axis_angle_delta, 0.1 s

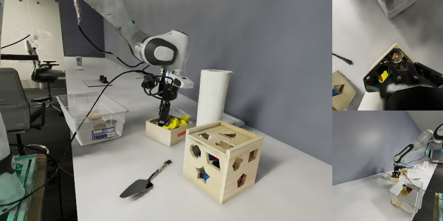R 529 61 51, -16 7 -98, 39 92 0, 43. Camera 209 -628 359, 42 85 -31, 90 -43 5

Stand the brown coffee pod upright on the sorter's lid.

position: 0.0 -0.1 0.9; rotation: -0.92 0.34 -0.18 0.1; gripper: 0.3
